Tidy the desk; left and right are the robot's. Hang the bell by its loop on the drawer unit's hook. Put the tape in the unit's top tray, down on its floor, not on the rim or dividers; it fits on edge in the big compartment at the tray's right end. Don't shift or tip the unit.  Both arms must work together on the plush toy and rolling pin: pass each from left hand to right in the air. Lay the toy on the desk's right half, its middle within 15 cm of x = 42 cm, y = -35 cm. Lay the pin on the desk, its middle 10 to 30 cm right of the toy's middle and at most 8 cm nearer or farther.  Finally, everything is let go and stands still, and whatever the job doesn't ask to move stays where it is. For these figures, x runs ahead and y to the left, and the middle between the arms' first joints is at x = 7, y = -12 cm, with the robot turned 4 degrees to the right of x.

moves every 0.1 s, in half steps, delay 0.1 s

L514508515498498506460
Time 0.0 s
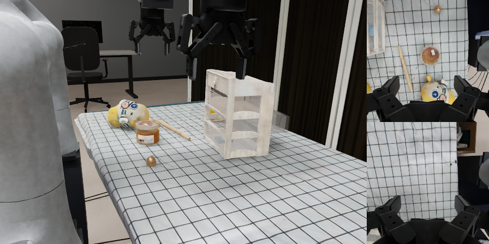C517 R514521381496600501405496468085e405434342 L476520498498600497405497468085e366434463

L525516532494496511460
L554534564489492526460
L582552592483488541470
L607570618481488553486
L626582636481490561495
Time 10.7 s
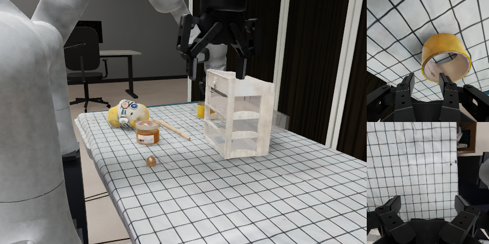C517 R514521381496600501405496468085e405434342 L537574576507587549401500515040e454452499

L514526507
L516524508503496497500
L516522508503496499500
L516522508
L516520510503496497500
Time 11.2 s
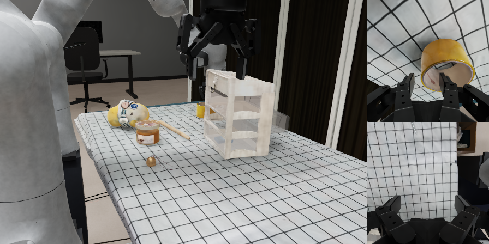C517 R514521381496600501405496468085e405434342 L537579576507587548401499515040e456454499

L516520508503494497500
L516514510503494497500
L516510508503496499500
L518504509
L516502508
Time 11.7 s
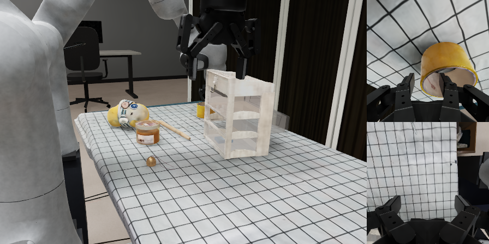C517 R514521381496600501405496468085e405434342 L537581576507587548401499514040e457456500

L516502508
L514502507
L513504507
L507504505
L503504503
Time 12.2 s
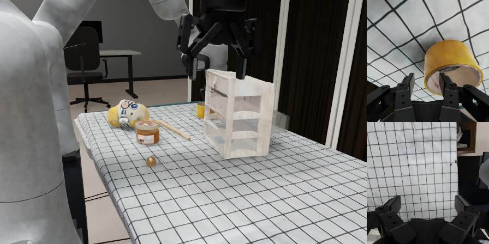C517 R514521381496600501405496468085e405434342 L539581577507587549401500514040e458457500

hold
hold
L496496501
L496496499
L496496499
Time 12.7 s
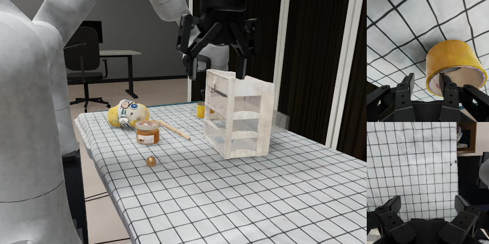C517 R514521381496600501405496468085e405434342 L540582577507587550401500513040e458458500

L497496497
L497496497
L497496497
L497496497
L496496499500500500460
L496496499500500500460
L496496499500500500460
L497498497500500500475
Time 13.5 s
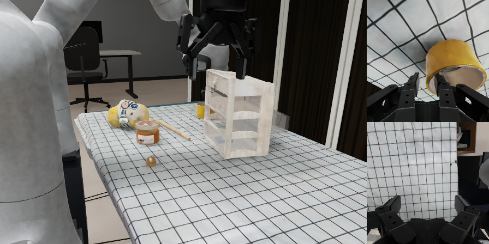C517 R514521381496600501405496468085e405434342 L540582577506586550401500513018e459458500

L497498497500500500491
L497498497500500500491
L497498497500500500491
L496500499
L496500499
L496500499
hold
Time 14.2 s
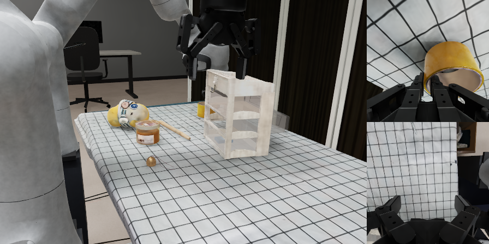C517 R514521381496600501405496468085e405434342 L539581577506586550401500513009e458458500

hold
hold
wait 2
L502478501
L502456501
L500408494
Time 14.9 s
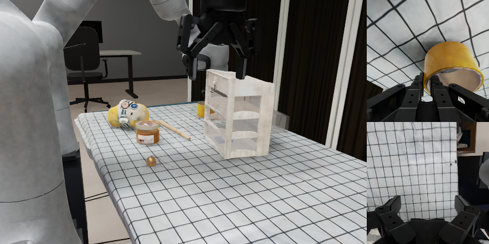C517 R514521381496600501405496468085e405434342 L539580577507586550401500513009e457456499

L501370485
L501352460489504507491
L500350439478506514491
L503368414455506525491
L505388402439506534491
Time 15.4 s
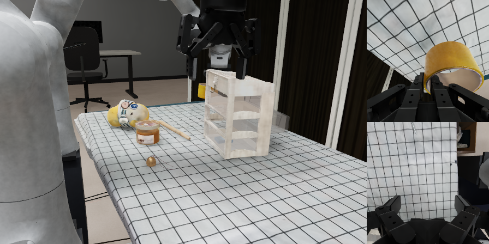C517 R514521381496600501405496468085e405434342 L540557573502588548401496512009e449446496

L517394391429504532491
L533394389426500529491
L546396382427494521491
L553396379427490515491
L561402375428484504491
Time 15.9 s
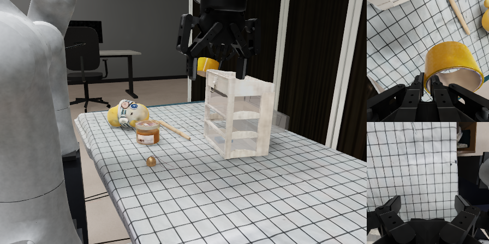C517 R514521381496600501405496468085e405434342 L537532550480597511403478512009e444442494

L565406375429480498491
L569410372429476490491
L570410368429474485491
L574424356430472475491
L575434346430470469491
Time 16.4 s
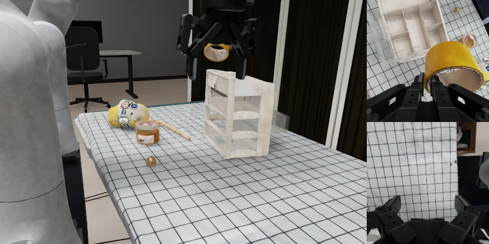C517 R514521381496600501405496468085e405434342 L543512524481593470402482504009e447445496

L567458341431472461491
L557478340432470453491
L537496352438472448491
L520506365443476446491
L506508392455482448491
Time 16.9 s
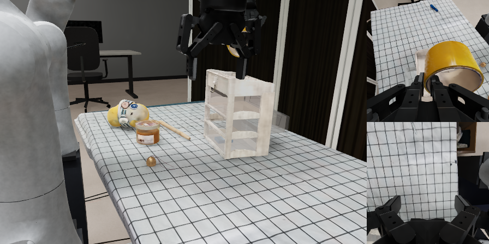C517 R514521381496600501405496468085e405434342 L556506495509574434401503490009e441440494

L503506414462484451491
L505498443472486458491
L511492463478488465491
L514486486486490474491
L518482498490492480491
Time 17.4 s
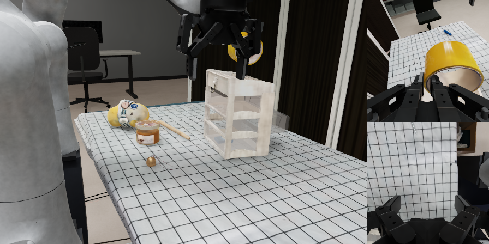C517 R514521381496600501405496468085e405434342 L555510479527556422404520481009e432434489

L520480505493494483491
L521478505495494483491
L523478506495494483491
L522478504495494485491
L518484504494496487491
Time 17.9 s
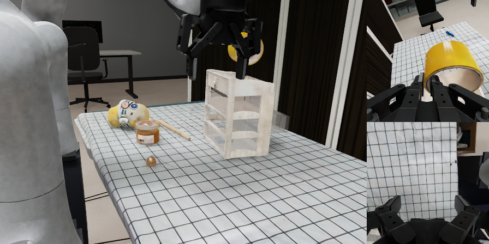C517 R514521381496600501405496468085e405434342 L555509479530554422405523479009e431434488

L510490501496498492491
L506496502
hold
hold
hold
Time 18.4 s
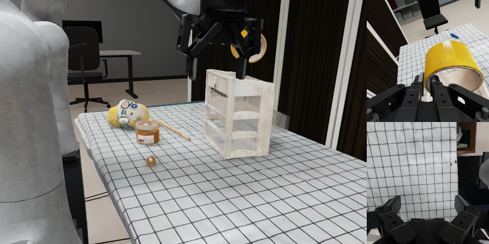C517 R514521381496600501405496468085e405434342 L557508480534551421406527478009e431434489

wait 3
L501524498
L501546498
L501568496
L503576497
L506564496
L510556497
L510546497
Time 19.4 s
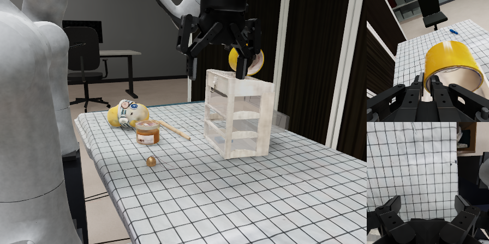C517 R514521381496600501405496468085e405434342 L556518479534552421406527477009e433435490

L511538498
L510534497
L510530495
L510528495
L510528495
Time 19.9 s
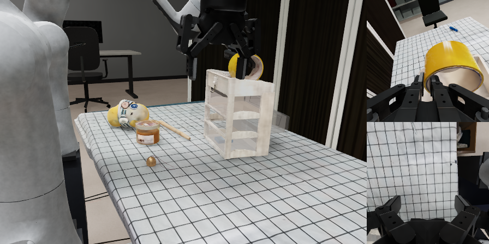C517 R514521381496600501405496468085e405434342 L556524480534552421406527477009e435436491

L510528495
L510526495
L508520494
L508516494
L508510494
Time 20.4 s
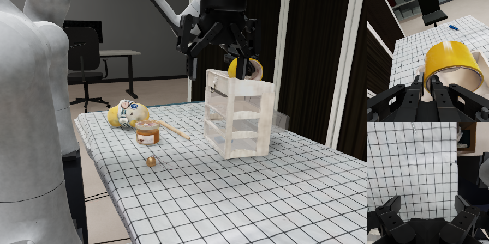C517 R514521381496600501405496468085e405434342 L556527480534552421406527477009e436437492

L510508495
L510508495
L510508495
L510508497500500500523
L509506499500500500523
L508502503500500500523
